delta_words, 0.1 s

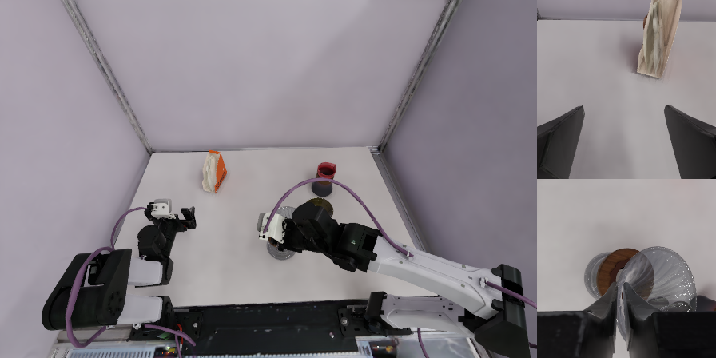R 28 612 309, -67 60 43, 21 -40 89, 6. L -321 696 454, 1 4 100, 100 -3 -1, 86. Camera 808, -1 76 65, 100 1 0

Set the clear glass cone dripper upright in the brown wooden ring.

R left 10 up 19 away 11 tipaway 3 tipleft 4 close 6 L right 0 tipaway 0
